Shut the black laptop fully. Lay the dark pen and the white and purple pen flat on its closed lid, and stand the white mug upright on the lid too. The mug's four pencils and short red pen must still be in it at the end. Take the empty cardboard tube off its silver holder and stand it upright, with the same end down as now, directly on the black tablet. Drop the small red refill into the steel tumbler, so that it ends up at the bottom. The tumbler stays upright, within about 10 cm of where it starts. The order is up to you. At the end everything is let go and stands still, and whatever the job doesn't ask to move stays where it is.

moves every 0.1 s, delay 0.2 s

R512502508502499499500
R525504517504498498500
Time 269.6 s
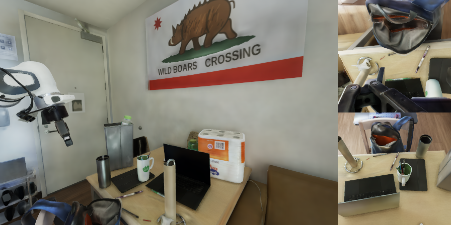C506 R396550390531595502441518579088e314472287

R525504516504498498500
R534505519504498497500
R540504522504497496500
R546503526505496495500
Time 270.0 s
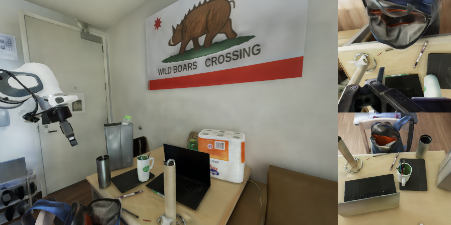C506 R399551394532595505441516579088e315471290

R538501521503497496500
R539501523503497496500
R541501526504496496500
R546501529505496495500
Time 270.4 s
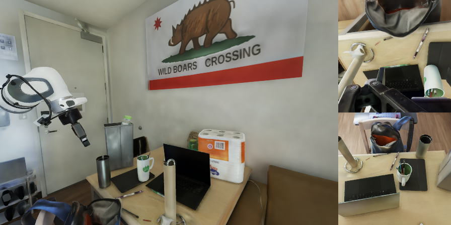C506 R409553399535593511440514579088e320467296

R539501523504496496500
R540502524504496496500
R542501526504496495500
R547501529505496495500
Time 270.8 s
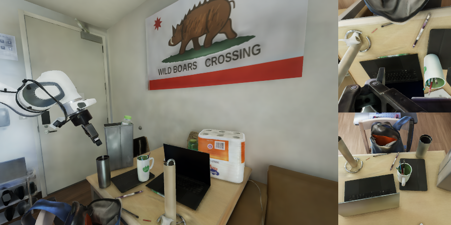C506 R418554406538591516438511578088e326465303

R539501523504497496500
R540502524504496496500
R542502526504496495500
R547501529505496494500
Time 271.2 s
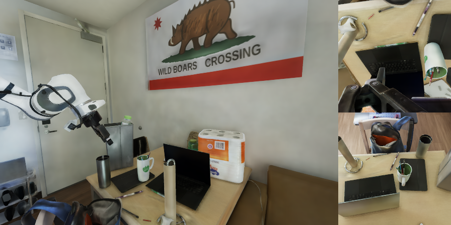C506 R428556412540589522437509577088e334463310

R539501524504496496500
R540502525504497496500
R542502527505496495500
R547502530506496494500
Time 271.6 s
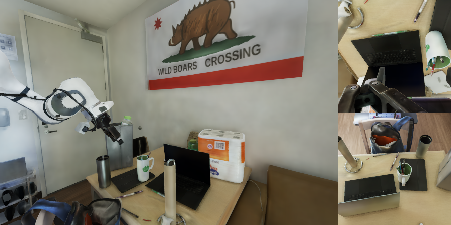C506 R438557419543586527435508576088e342462316

R539502524504497496500
R540503525505497496460
R542502528505497495460
R547501531506496494460
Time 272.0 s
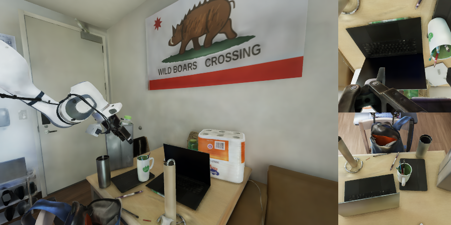C506 R448559425545583533433507574087e351463322

R539501525505498496460
R540502526506498496460
R542502528506497496460
R546501531507497495460
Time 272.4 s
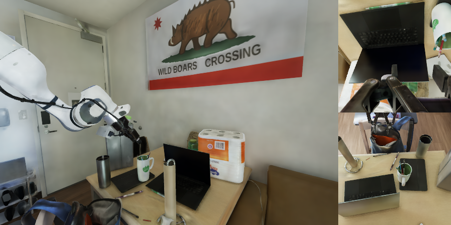C506 R457560431546580538431506572050e360465327

R538501525506498495465
R540502526505497495475
R542502527506497495485
R545501532507497495495
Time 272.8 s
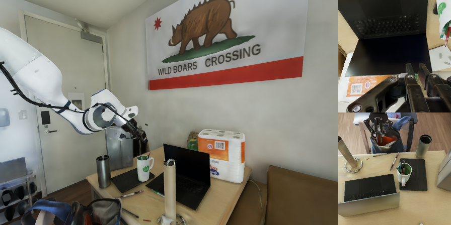C506 R467561438548577543430504571010e369468332

R538500526505497495500
R540502526505496494500
R543501527506496494500
R547501530506495493500
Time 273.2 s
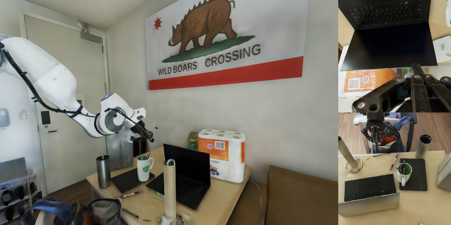C506 R476563444549573548429502571000e378473337

R540500524505496494500
R540502527506496494500
R541502530506496494500
R544503534507495494500
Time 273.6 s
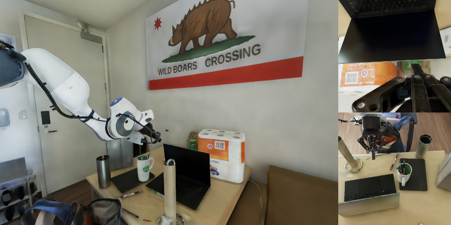C506 R487564450551569552428501569000e386480341

R537501528506496495500
R538504529506496495500
R540506530507496494500
R542508534507496494500
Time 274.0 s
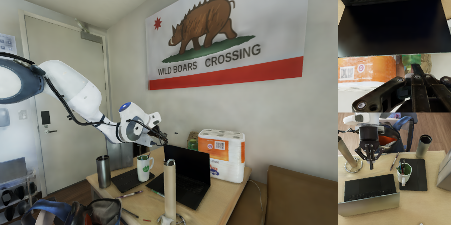C506 R496567457551565556426500567000e394488345

R535506528506496494500
R536509529505497495500
R536511531503498496500
R537513532503499497500
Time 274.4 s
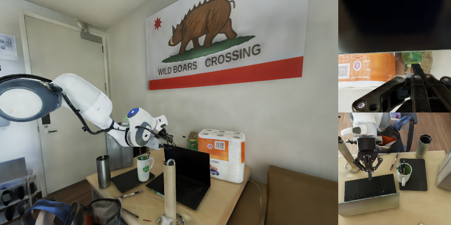C506 R504570464552561560424499565000e402498348

R532511527
R530512525
R526511523
R523509521
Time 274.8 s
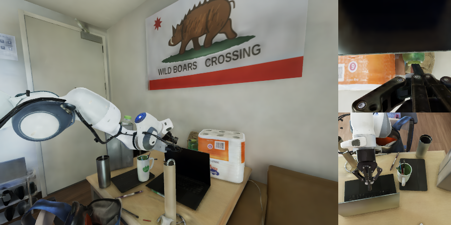C506 R511575471552558563424499565000e407510352

R520508519
R518506516
R516504514
R514503512
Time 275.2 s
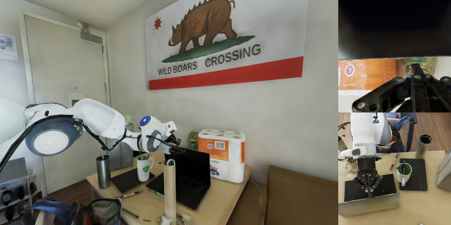C506 R516579476552558563424499564000e409520355

R513502510
R512502510
R511502509
R509501508
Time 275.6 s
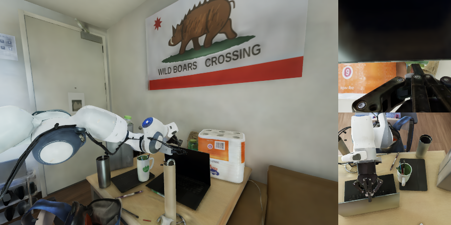C506 R518581478552558563424499565000e410527358

R507500506
R506498504
R505497503
R504497502
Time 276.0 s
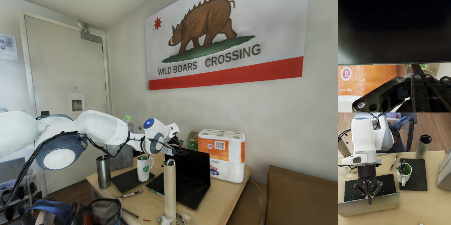C506 R520583480553557563424499565000e410531359

R503497502
R501498502
R500500501
hold
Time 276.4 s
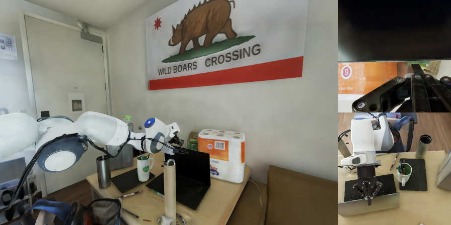C506 R521582480553557563424500564000e410533360

hold
hold
hold
hold
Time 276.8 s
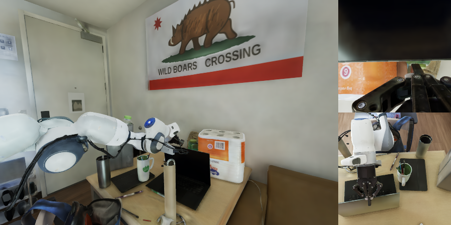C506 R521582481553557563423500564000e410533360

R494505491498500501500
R488510482496500502500
R480515470493500505500
R474516460490500508500
R469519451487501511500
R465524445485501512500
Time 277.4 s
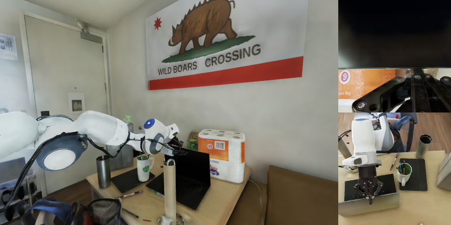C506 R519584479551560562423500564000e410530359

R466525446485501512500
R465531445484502513500
R464535445483502514500
R465535448484502514500
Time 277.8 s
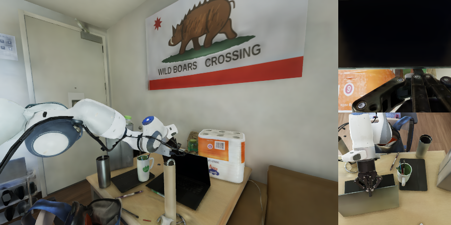C506 R513588471546569556422501563000e410518354

R465536451484502514500
R466537454484502515500
R469536458484502514500
R472538461484502514500
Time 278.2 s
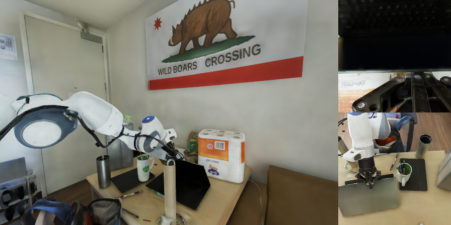C506 R506598460537582545422501563000e409512350

R474540464484501513500
R477539468485500512500
R481543473485500512500
R485547478485501512500
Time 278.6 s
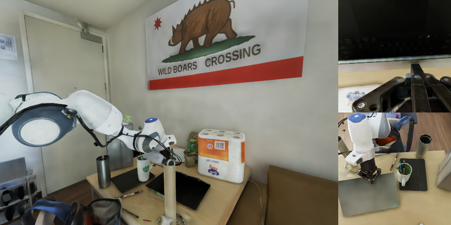C506 R500609451525592531423500564000e409511350

R491546483486501511500
R497545488489501508500
R502541492492501505500
R504537494495501503500
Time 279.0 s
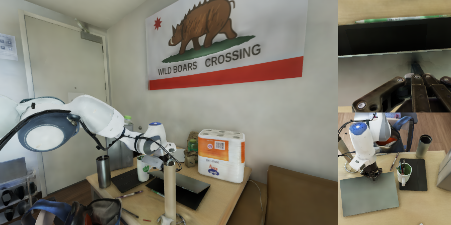C506 R493621445513598517423499563000e410515352

R505526495496501501500
R506521495497501500500
R506517495
R506516495
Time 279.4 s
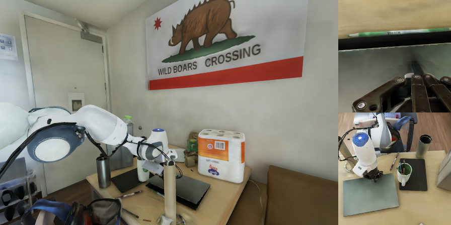C506 R492631444508599513422498563000e411523354

R506515495
R506514495
R506513495
R506512495
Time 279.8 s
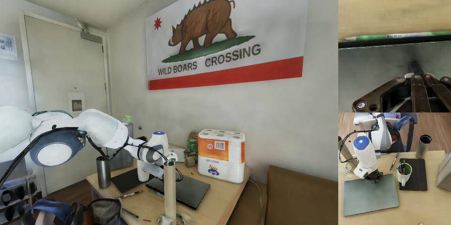C506 R492635444507599512422498563000e411527355

R505515494
R504515494
R504515493
R504515493
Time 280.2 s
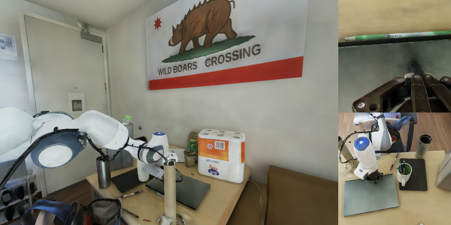C506 R493636444508599513422498563000e411527356

R504514493
R504514493
R504514493
R504515493
R504515493
R504514493
R502500493499503499500
R500486493499504498500
R497464493500507497500
R494443493501509496500
R489427492501510495500
R485421490501511495500
R477423492501512495500
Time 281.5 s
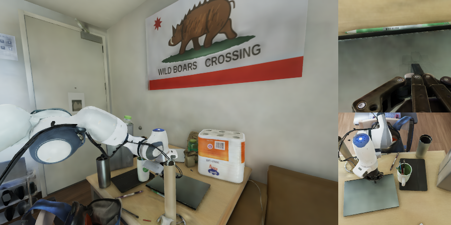C506 R493628446510599514425498566000e410523355

R472428494501512495500
R464436501501513495536
R460442507501513495536
R459456510501513495533
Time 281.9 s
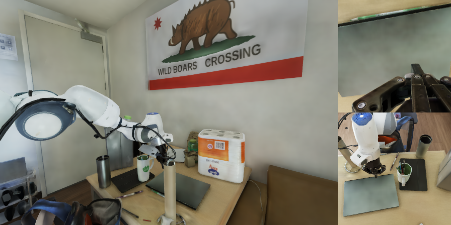C506 R489605451515597517430499571001e404507354

R462468511501512495524
R467477509501512495514
R470485511501511495505
R472489513501510495500
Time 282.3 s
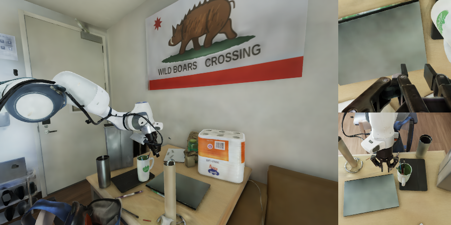C506 R477591460519596518436498577034e396497355

R474491515501510494500
R475494518501509494500
R476496519501509493500
R479496519501509493500
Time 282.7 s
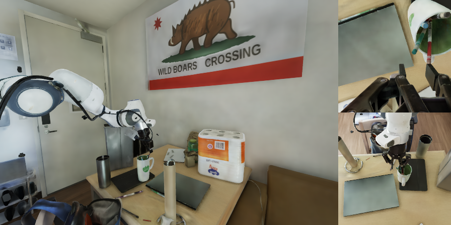C506 R467588467521596518441497581036e391495358

R489496512501508493500
R493498510501506494500
R498501507501505495500
R499504506501505495500
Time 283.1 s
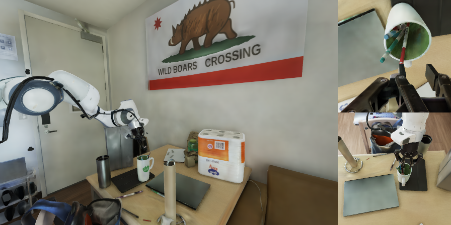C506 R456588476524595518446498584036e386495363

R501505506501504495500
R502505506500504495500
R503505506501504496500
R505504505501504496500
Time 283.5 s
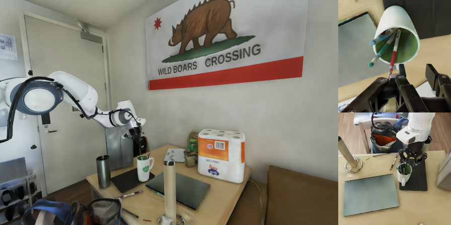C506 R452588479525595517447499585036e385495364

R506504504501504496500
R506504504500504496500
R506504503500503495500
R507503501500503495500
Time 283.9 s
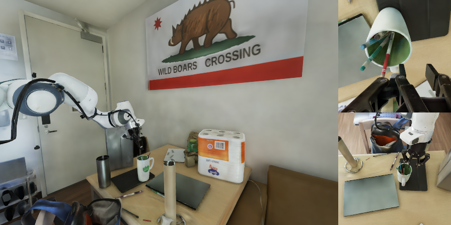C506 R450589482525595518447498585036e384497366

R509502499500503496500
R511500498500504496500
R512500497500504496500
R511500496500504496500
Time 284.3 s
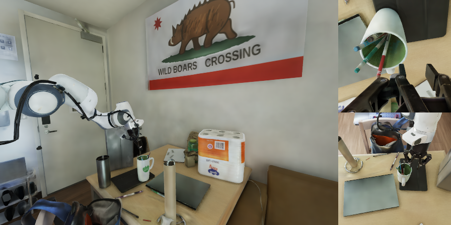C506 R448590483526595518447499585036e384497367

R510501496500503496500
R508501497500503497500
R505501498
R502500500
